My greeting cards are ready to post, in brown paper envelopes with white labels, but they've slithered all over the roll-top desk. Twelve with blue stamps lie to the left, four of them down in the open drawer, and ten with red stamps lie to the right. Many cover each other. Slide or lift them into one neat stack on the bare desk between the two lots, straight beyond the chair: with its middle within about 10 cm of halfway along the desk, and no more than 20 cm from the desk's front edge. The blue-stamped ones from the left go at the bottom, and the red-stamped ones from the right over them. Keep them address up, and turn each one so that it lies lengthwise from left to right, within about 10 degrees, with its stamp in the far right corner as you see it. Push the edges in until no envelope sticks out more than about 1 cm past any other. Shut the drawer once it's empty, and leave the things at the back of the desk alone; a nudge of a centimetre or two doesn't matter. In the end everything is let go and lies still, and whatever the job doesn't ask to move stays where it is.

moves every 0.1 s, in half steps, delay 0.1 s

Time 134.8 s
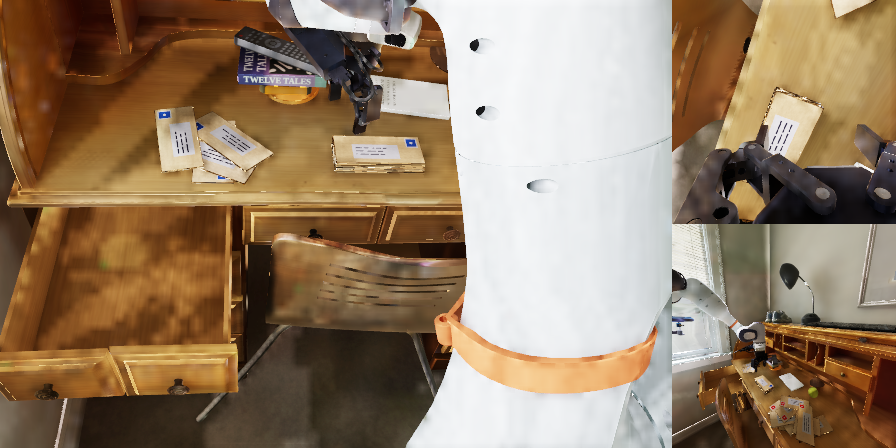C549 R522656444500600500452500588088e525529342

R433494504499464498500
R433496504499464498500
R431498505500466500500
R434498506500466500500
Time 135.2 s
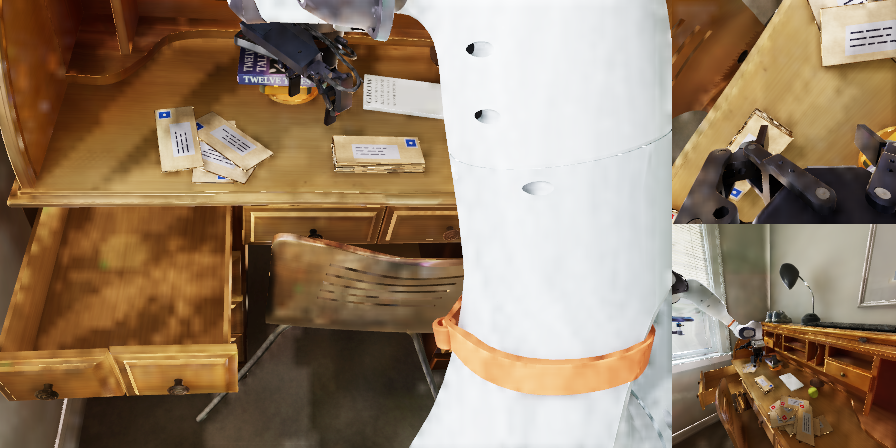C549 R507654444501600500430501571088e522530342

R433498504499464498500
R430496504499464498500
R431496505500464500500
R434496506500464500500
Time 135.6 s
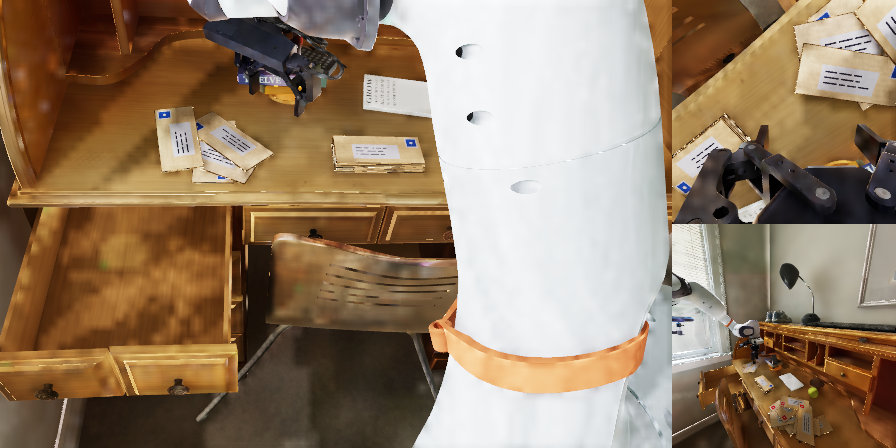C549 R491653445501600500412501547088e518532342

R432498507500464500500
R431498505499464498500
R430496504499466498500
R431496505499466498500
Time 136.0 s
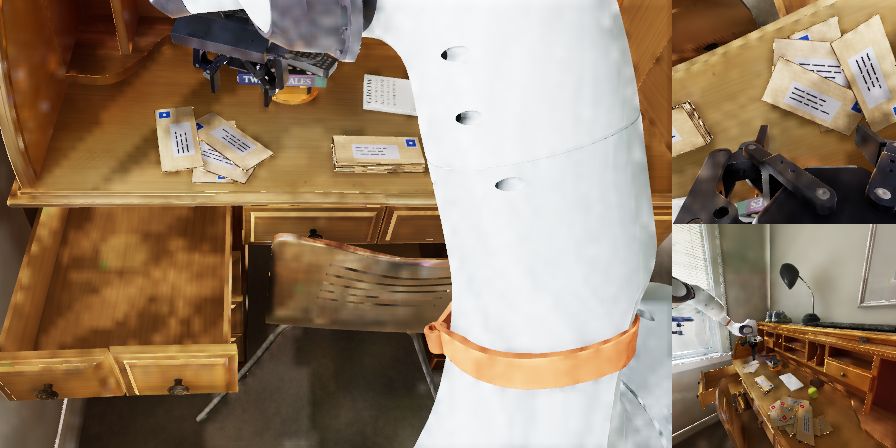C549 R478652445502600501403502525088e515535343

R430496506500464500500
R434498506500464500500
R462500504500480500500
R466498504497484499500
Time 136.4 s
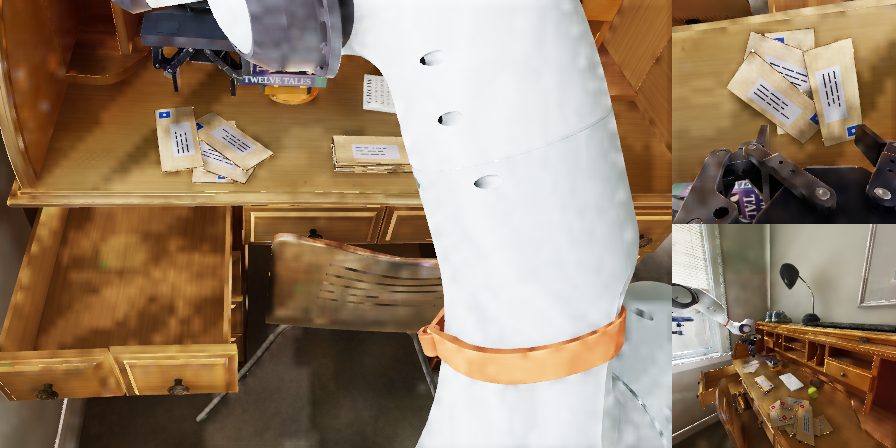C549 R463651446502600501400502499088e512541345

R465498505499478498500
R455498504500478500500
R472502502500488500500
R482502502498490501500
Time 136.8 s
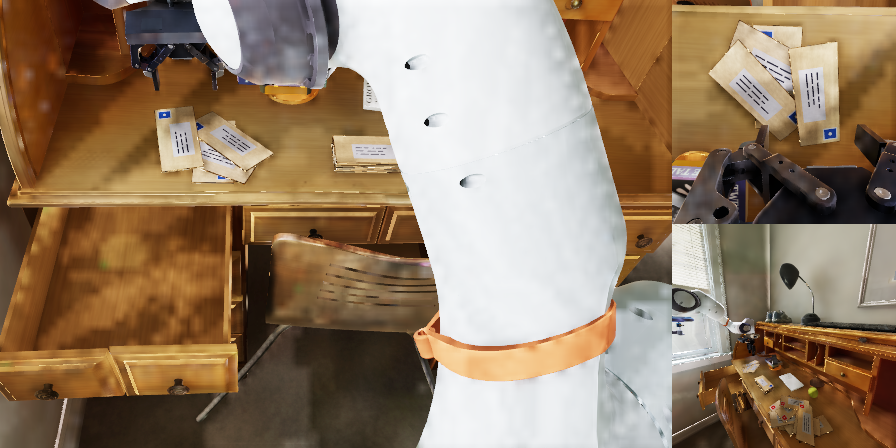C549 R457651446503600501401503487088e510544346

R481498503499488498500
R478500503500490500500
R482502502500492500500
R487502502498492501500
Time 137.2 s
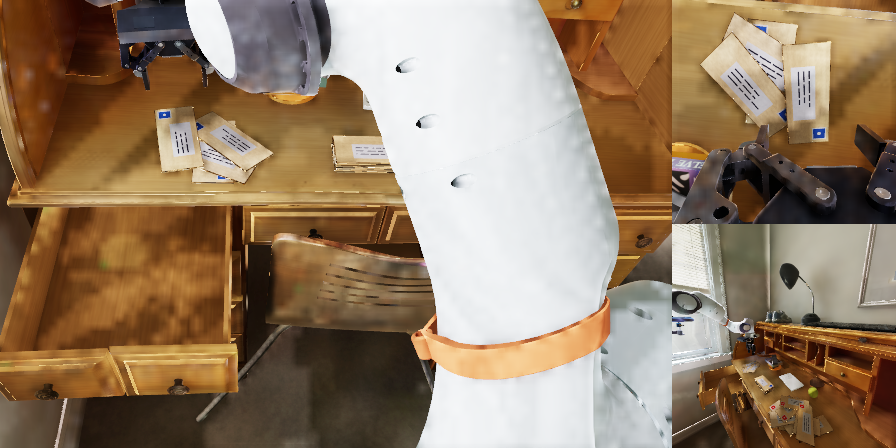C549 R453650446503600501402503480088e509546347

R485500503498492501500
R482500502500492500500
R487502502500494500500
R493502500
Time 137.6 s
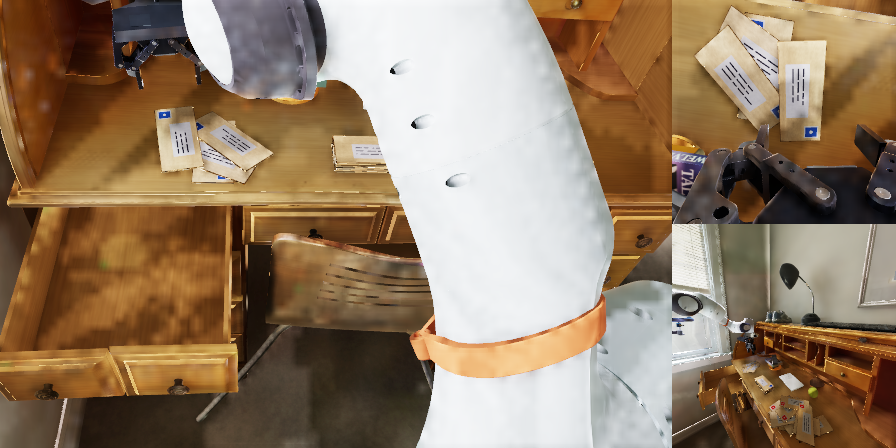C549 R450650447503600501403503475088e508548347

hold
hold
hold
hold
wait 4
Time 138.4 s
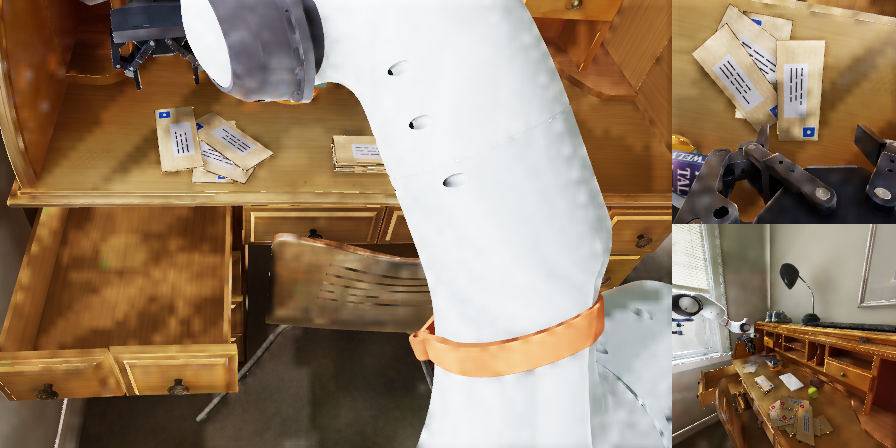C549 R450650447503600501403503474088e508549348

R502522496
R504544492
R504564492
R504564492
R503556493502500499500
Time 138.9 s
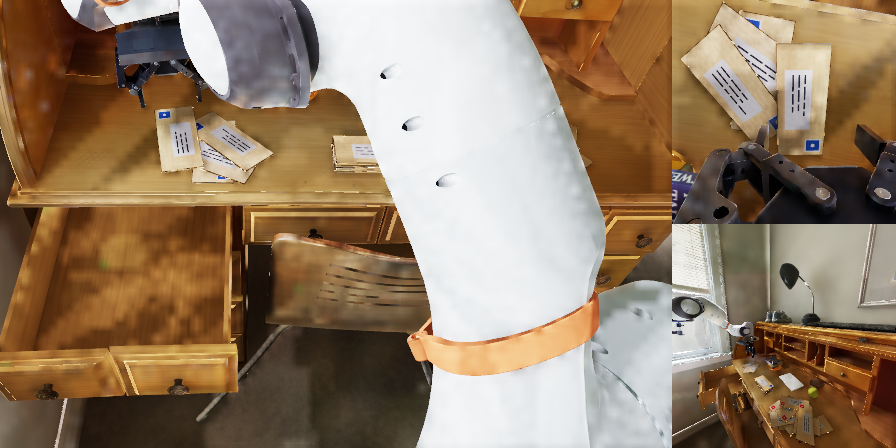C549 R451660445503600501403503474088e507551348

R502552496
R502548499
R503542501
R501530502
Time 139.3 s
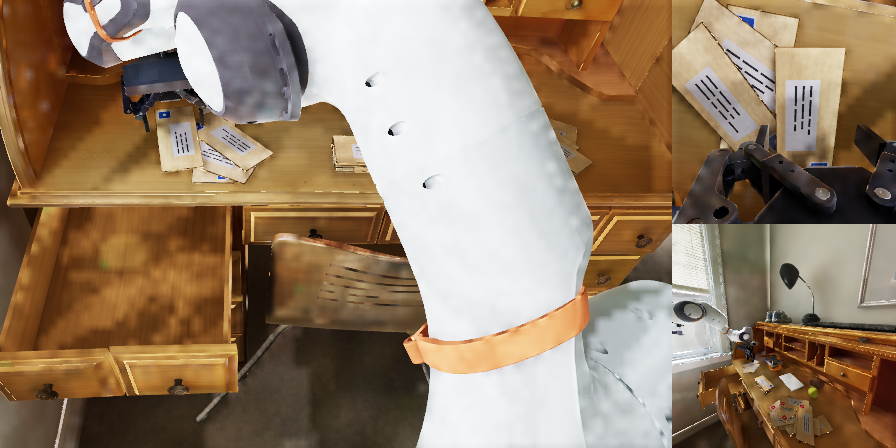C549 R452671444503600501404504474088e506555350

R499524503
R499516503
R499512503
R498504501502500499495
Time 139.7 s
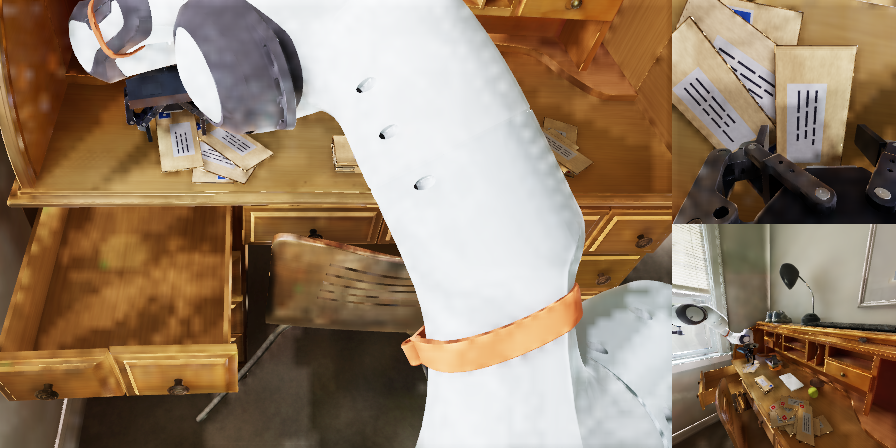C549 R452676444504600501404504474088e505558351

R498500501500500500495
R500500500500500500460
R503500501500500500460
R500500500500500500461
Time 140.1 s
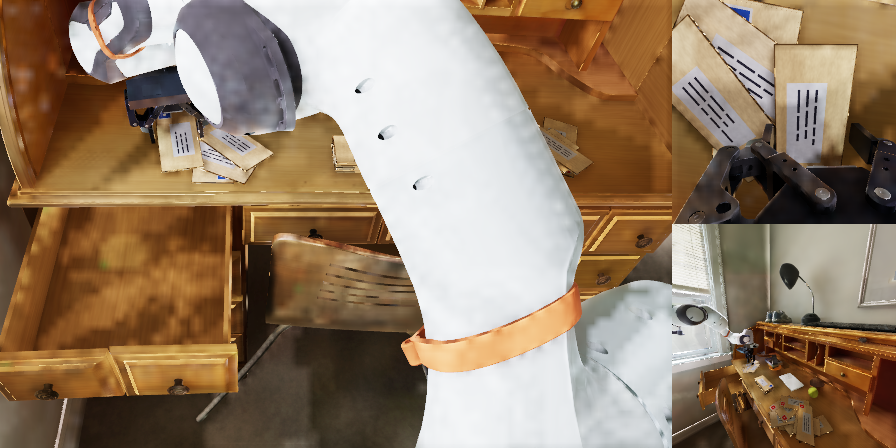C549 R452676445504600501404504474074e505559351

R499500498500500500470
R499488498502500499471
R499474498502500499471
R509448499498500501490
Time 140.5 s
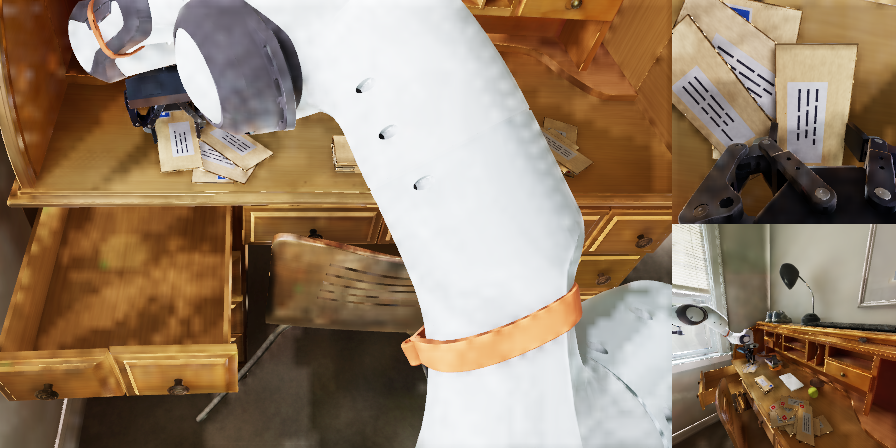C549 R451674444503600502404504474069e506556350

R521432498497500502490
R531436499496500505490
R531448496496500505490
R519476497
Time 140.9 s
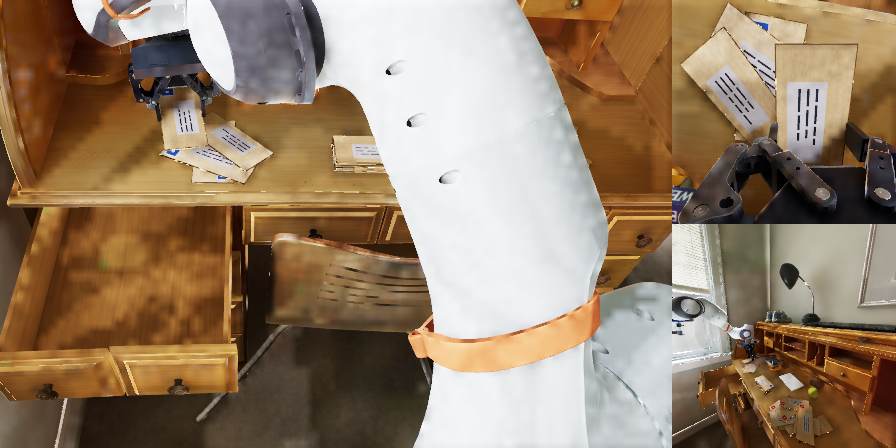C549 R455663445501600500403501474069e508550349

R506492498
R496502498
hold
R502496503
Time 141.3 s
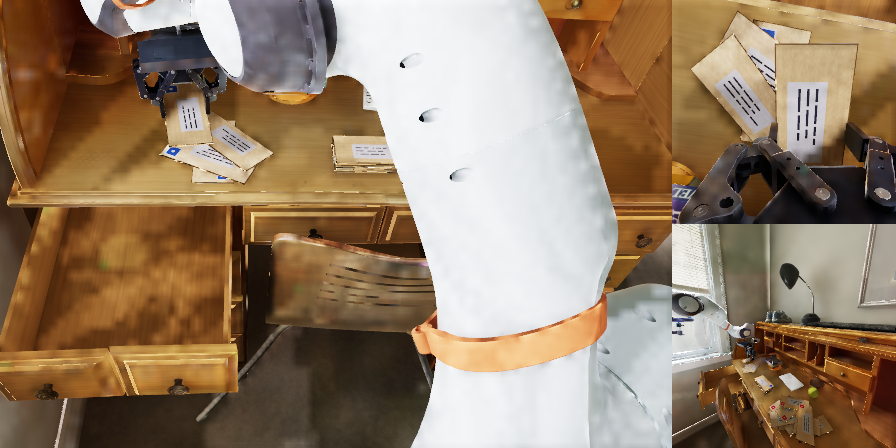C549 R456661444501600499404500474069e510547349

hold
hold
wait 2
R523500499500514500490
R548502499501530502490
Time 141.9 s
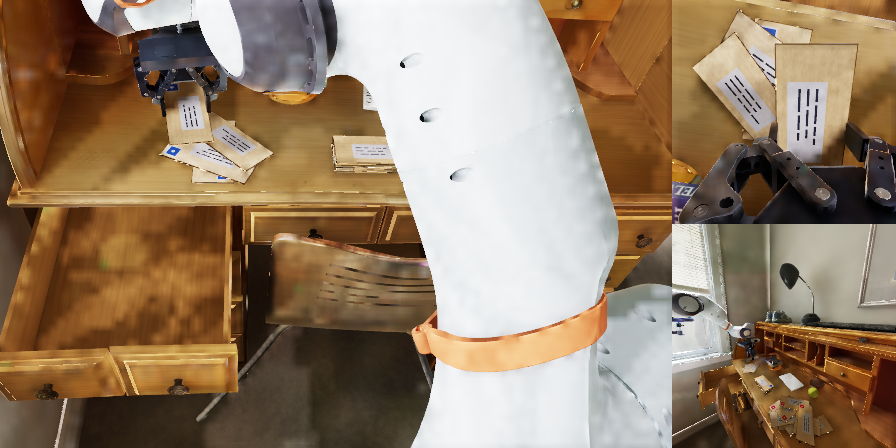C549 R458661444501600499402500478069e511546348

R566502501501536502490
R564502498501536502490
R561502497500536500490
R561502497500536500490
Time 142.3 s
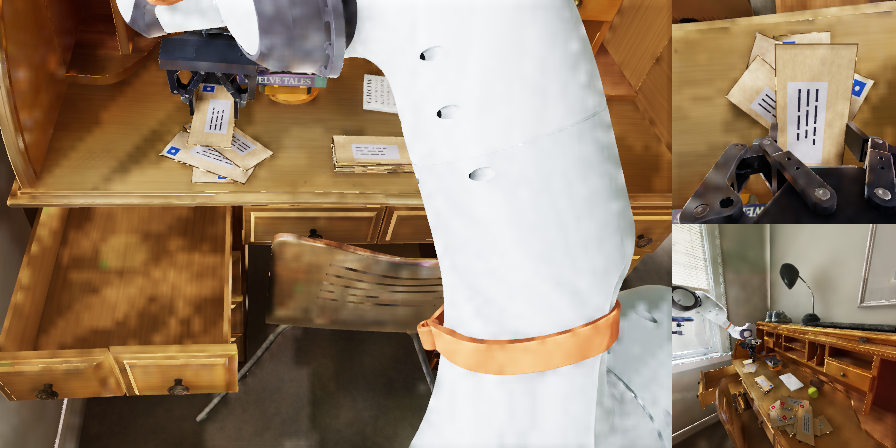C549 R471661444500600499400500505069e514541347

R564502498500538500490
R562502499501538502490
R562504499501536502490
R562504499501536502490
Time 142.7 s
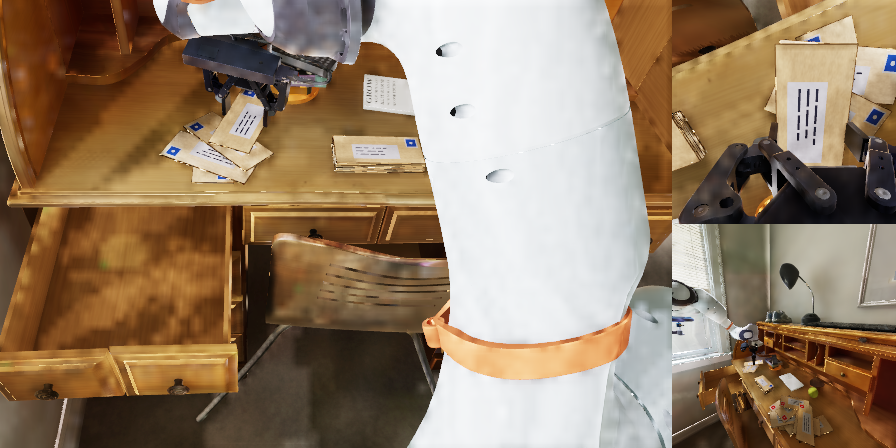C549 R485661444499600499406499533069e517537346

R562502499500536500490
R559500499500536500490
R560500500500536500490
R563502501500538500490
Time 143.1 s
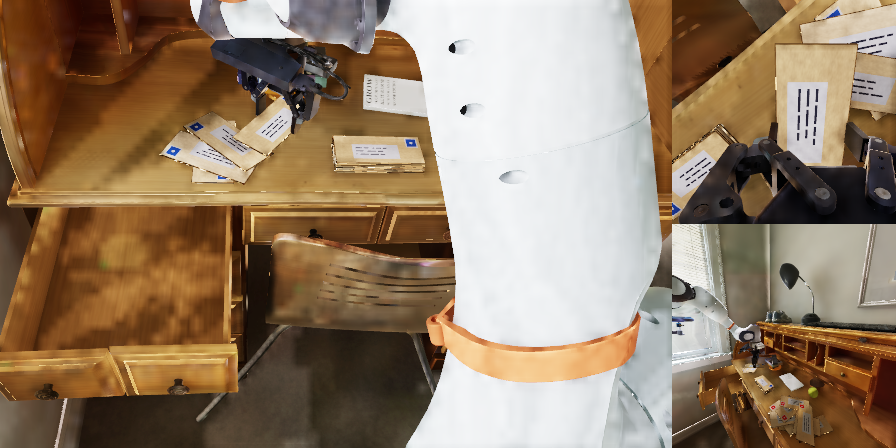C549 R497662444499600499417500555069e520534345

R562504499500538500490
R560502500500536500490
R560502500501536502490
R562502499501536502490
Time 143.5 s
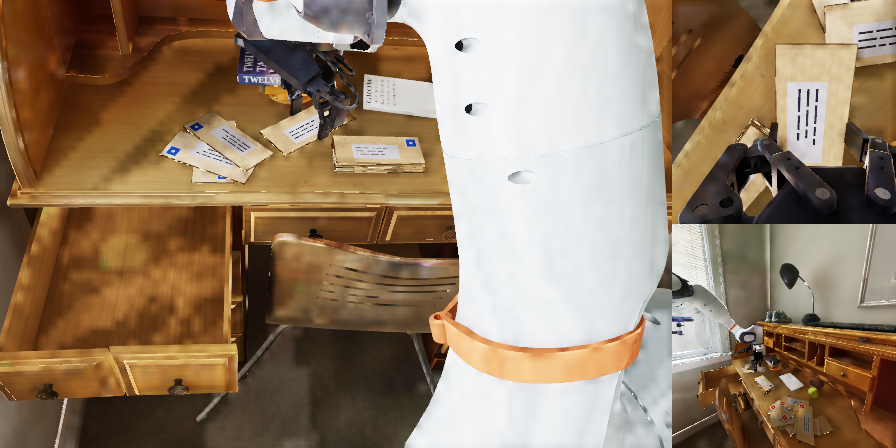C549 R512662444498600499438500579069e523533345

R562504499500536500490
R560506500500536500490
R559506501500538500490
R563510501500538500490
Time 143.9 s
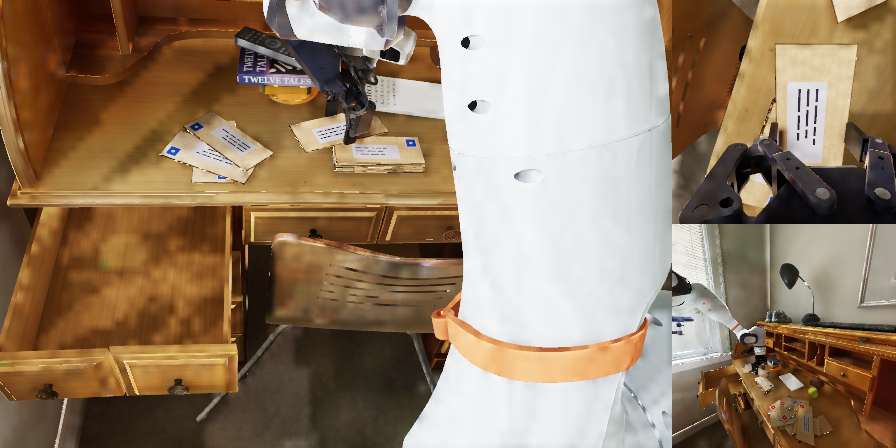C549 R523663443497600499459500591069e525532345

R559512501500534500490
R550514503500530500490
R533512502500520500490
R524512503500512500490
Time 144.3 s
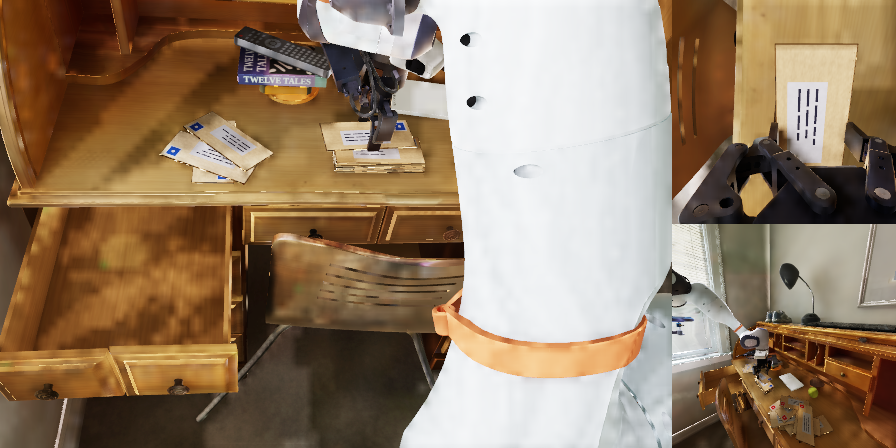C549 R535665443497600499482500598069e528532347

R521514503502510499490
R526518502502510499490
R516512502500506500490
R507512503
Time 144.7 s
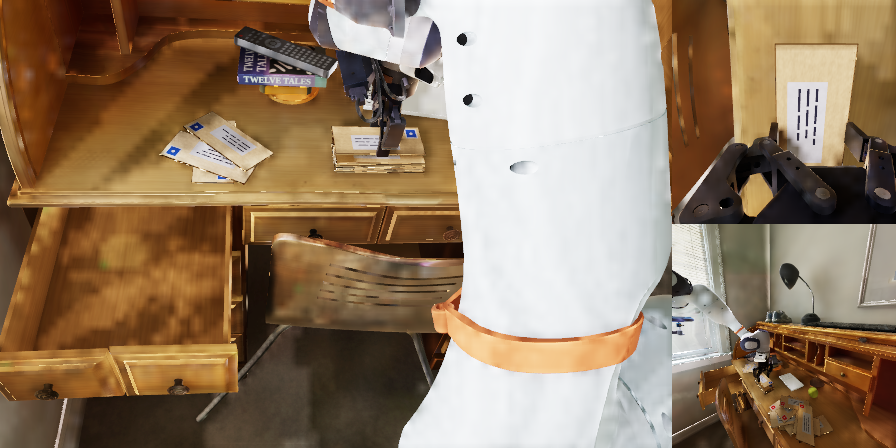C549 R540667443497600499490500599069e528533348

R503512505
R502518503
R503516505
R501514504
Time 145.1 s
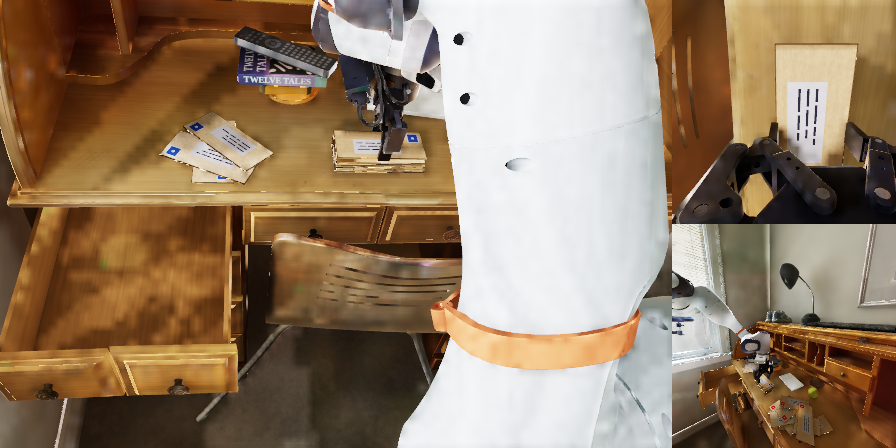C549 R540670443497600499490501600069e528535349

R501512504
R501508504502500499518
R501504504502500499518
R499502503500500500518
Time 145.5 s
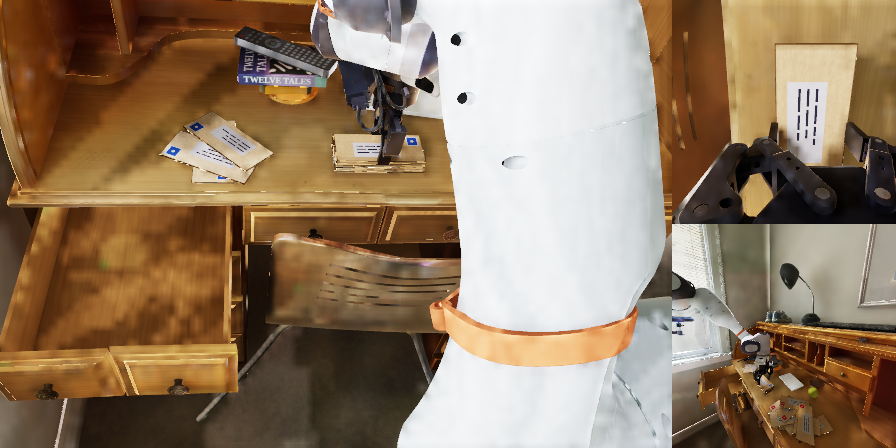C549 R541672443497600499490500600073e528536350

R499502503500500500511
hold
hold
hold
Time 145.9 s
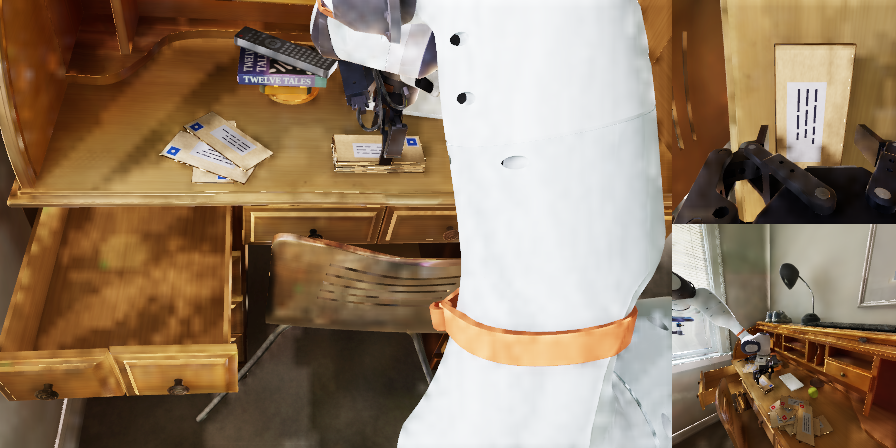C549 R541672443497600499490500600087e528536350

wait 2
R500480500
R497460499
R484442498500486500500
R472440495499474498500
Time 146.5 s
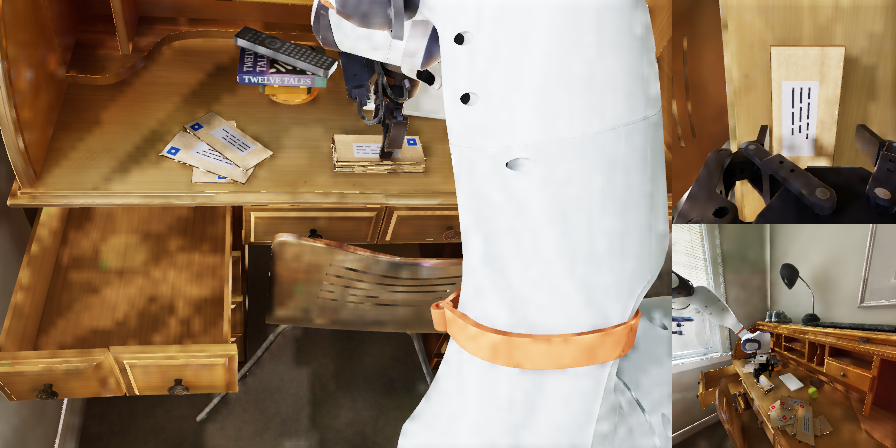C549 R540667444497600500488500599087e529534348

R456454496499466498500
R450464497499462498500
R443476502498464501500
R443480502498464501500
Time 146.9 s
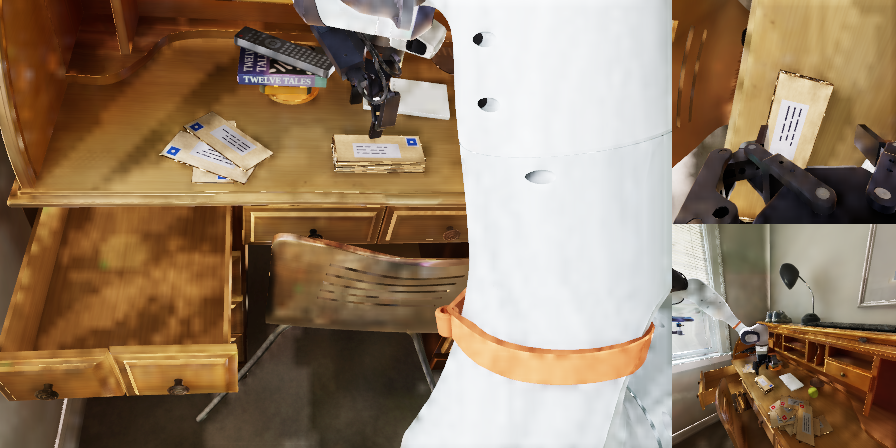C549 R529657444497600499461500592087e528529344

R442486503500462500500
R439488503500462500500
R438492501500462500500
R440494504499464498500
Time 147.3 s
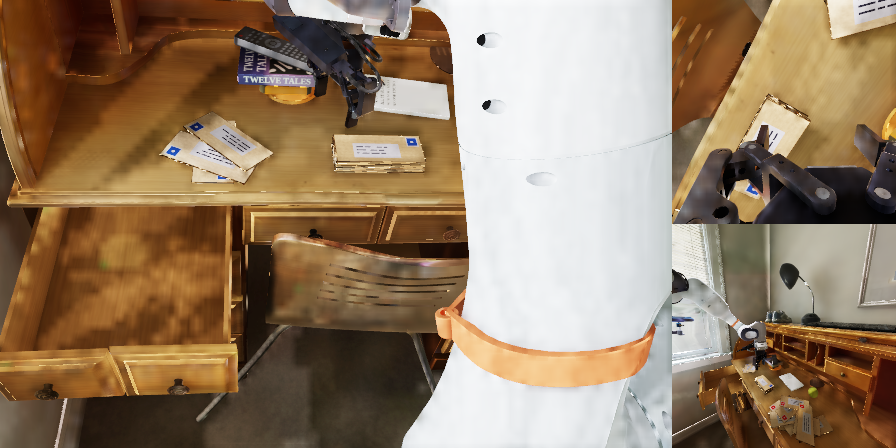C549 R517655445497600498439499579087e526530344

R441496506499464498500
R438496505500462500500
R440494504498462501500
R442494503498464501500
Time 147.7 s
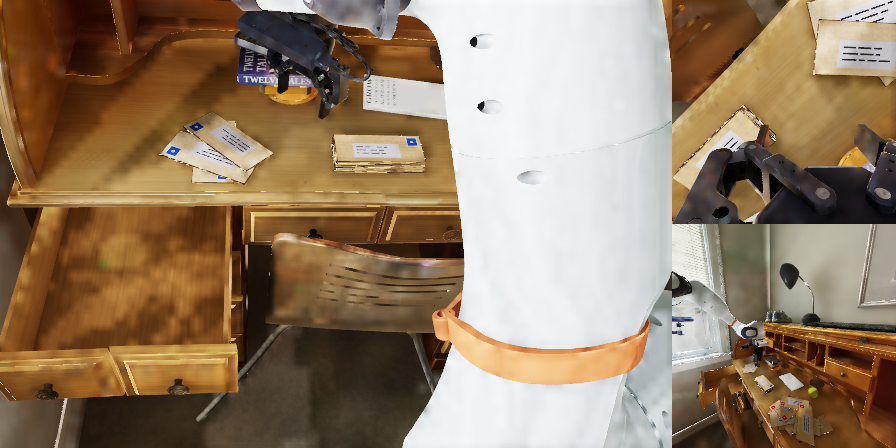C549 R502654446497600497417499556087e523532345

R440494507500464500500
R440496507500462500500
R440496504499462498500
R440494504499464498500
